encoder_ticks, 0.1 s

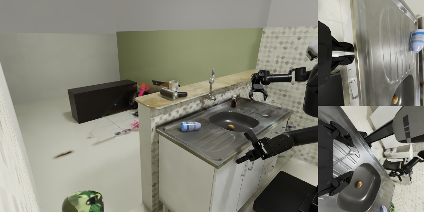R joints -67 -35 70 -65 -27 -15 97, 422 -96 804, -50 55 -67, 74 67 0, 92. L joints 60 44 31 -102 44 16 -16, 240 539 595, 64 -6 -77, -11 -99 -1, 7. Camera -187 1546 1346, 72 -60 -36, -64 -77 0
1287,1651,2849,1305,1746,1872,3148,92,2730,2553,2398,882,2550,2225,1863,7

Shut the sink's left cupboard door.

1287,1651,2849,1305,1746,1872,3148,92,2753,2537,2410,874,2545,2201,1856,47
